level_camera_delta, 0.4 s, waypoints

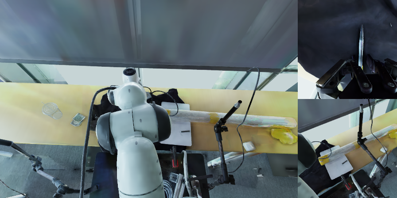R -100 995 535, 0 100 -1, -84 -1 -54, 31. Camera 1029, 0 87 50, 100 0 0

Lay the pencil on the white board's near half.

R501502500500499500469
